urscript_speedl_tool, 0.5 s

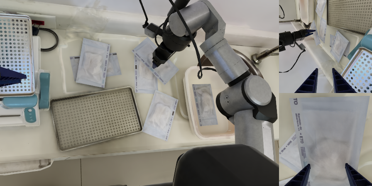R 358 786 393, 2 100 -1, 67 -1 74, 61. L -86 609 203, 83 51 23, -49 86 -14, 27. Camera 852, 32 90 30, 94 -34 0

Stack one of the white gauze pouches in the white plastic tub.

speedl(in_tool([-0.218, 0.039, -0.138, 0.00, 0.01, 0.74]), a=5) # right
rq_move(205) # right
speedl(in_tool([0.000, 0.000, 0.000, 0.00, 0.00, 0.00]), a=5) # left
rq_move(186) # left
